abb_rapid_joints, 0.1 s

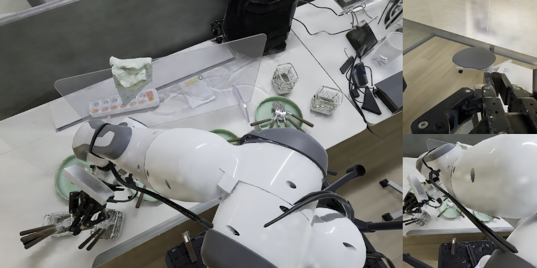R joints 24 13 9 -128 78 109 41, 320 472 286, -47 81 -35, 87 49 -2, 15. Camera 138 173 1039, 34 -17 -92, -45 -89 0
MoveAbsJ [24.3,13.3,8.7,-128.3,78.0,109.0,40.5], vmax, fine, tool0;
g_MoveTo 14.8;

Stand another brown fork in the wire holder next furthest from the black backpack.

MoveAbsJ [24.3,19.1,8.4,-126.5,78.7,110.1,35.5], vmax, fine, tool0;
g_MoveTo 0.0;
